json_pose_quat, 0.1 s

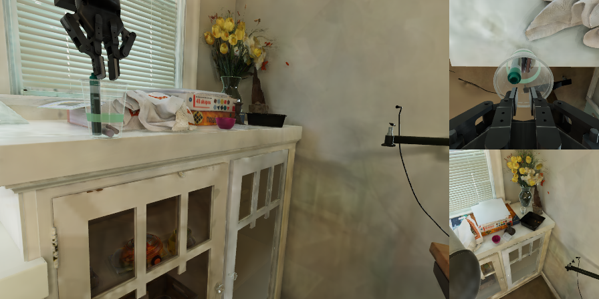R 795 142 518, -20 5 -98, -23 -97 0, 18. Camera 389 492 466, 40 -90 -17, -91 -42 6
{"arm": {"position": [0.795, 0.142, 0.518], "rotation": [0.012, -0.988, 0.117, 0.104], "gripper": 0.018}}

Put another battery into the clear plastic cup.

{"arm": {"position": [0.791, 0.100, 0.567], "rotation": [0.008, -0.985, 0.147, 0.090]}}
